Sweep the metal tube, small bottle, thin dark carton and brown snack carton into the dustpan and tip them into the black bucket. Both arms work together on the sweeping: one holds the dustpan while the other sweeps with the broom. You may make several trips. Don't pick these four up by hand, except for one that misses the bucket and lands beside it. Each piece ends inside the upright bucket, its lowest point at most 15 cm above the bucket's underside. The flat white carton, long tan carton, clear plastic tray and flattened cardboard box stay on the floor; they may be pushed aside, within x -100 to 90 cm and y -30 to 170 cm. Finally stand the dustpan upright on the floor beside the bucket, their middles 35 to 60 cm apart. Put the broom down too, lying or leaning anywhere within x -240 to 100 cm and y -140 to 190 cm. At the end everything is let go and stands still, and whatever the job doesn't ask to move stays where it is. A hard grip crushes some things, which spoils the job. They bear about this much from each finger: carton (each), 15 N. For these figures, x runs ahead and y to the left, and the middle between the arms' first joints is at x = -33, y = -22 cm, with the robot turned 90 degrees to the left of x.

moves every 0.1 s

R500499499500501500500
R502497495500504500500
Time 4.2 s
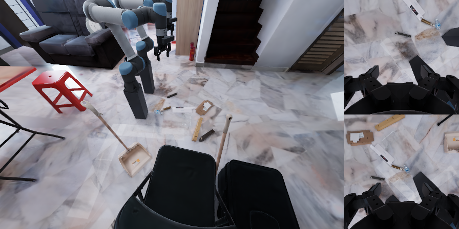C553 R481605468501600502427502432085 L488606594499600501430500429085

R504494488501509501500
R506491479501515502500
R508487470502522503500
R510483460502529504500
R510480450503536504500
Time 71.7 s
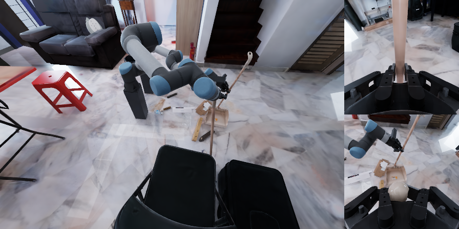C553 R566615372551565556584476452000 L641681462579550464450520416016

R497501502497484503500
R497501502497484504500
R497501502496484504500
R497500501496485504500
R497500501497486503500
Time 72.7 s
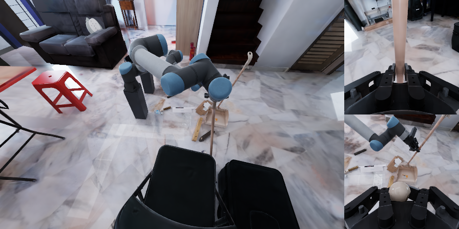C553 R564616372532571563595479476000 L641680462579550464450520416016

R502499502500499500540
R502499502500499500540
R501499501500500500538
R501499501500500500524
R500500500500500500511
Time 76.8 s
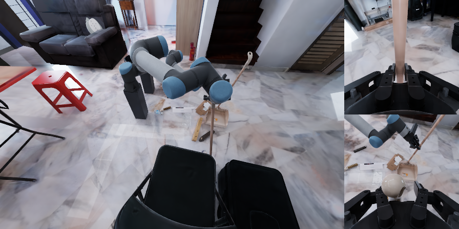C553 R565619371531572562595478477051 L641680462579550464450520416016

R499506497
R499506497
R499506497500501500500
R499506497
R499506497
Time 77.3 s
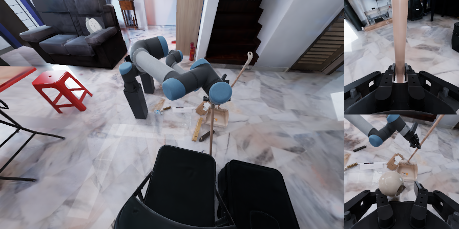C553 R565621370532572562595478477051 L641680462579550464450520416016

R499505497
R499504497
R499503497
R499504497
R499504497
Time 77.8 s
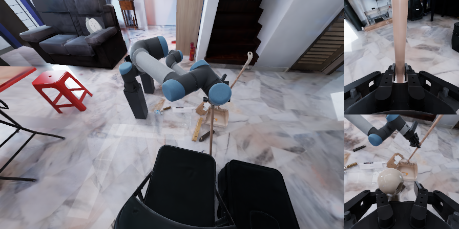C553 R565622369532572562595478476051 L641680462579550464450520416016

R499505497
R499505497499501500500
R499505497
R499505497
R499504497
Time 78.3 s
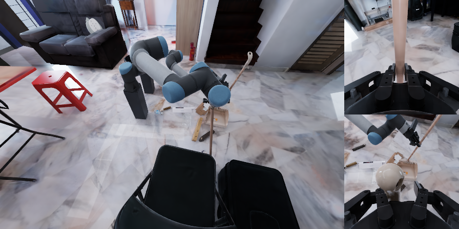C553 R565624369532572561595478476051 L641680462579550464450520416016

R499502497
R499501497
R499502497
R499502497
R499503497
R499504497
R499505496
R499505496
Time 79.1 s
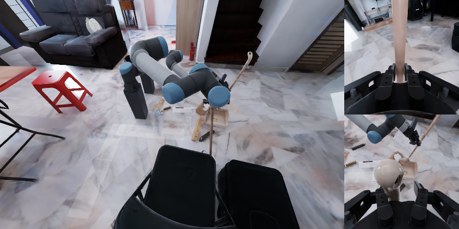C553 R565625368532573561595478476051 L641680462579550464450520416016

R499505496
R499505496499500499500
R499504496
R499504496
R499504497
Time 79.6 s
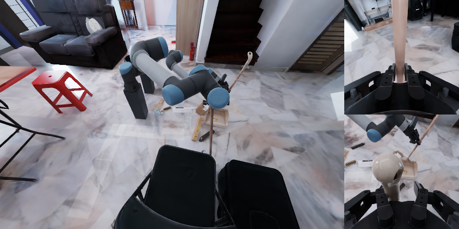C553 R565626367533573560594477476051 L641680462579550464450520416016

R499503497
R499504497
R499504497
R499504497
R499505497
